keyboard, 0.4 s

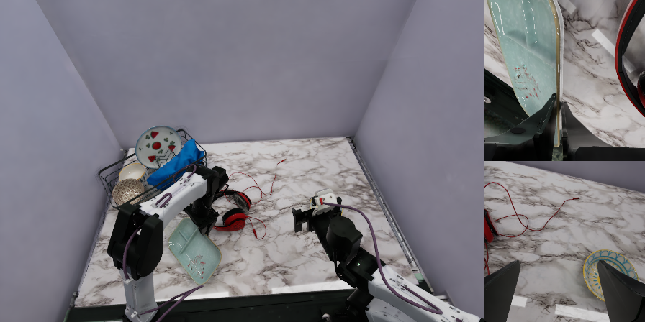R 199 689 417, -24 11 96, 96 -13 25, 89. L -140 780 375, -26 96 -8, 71 24 66, 4. Camera 881, -1 75 66, 100 2 0

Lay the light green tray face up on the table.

L> f23 s6 k5 q25 j1 x4
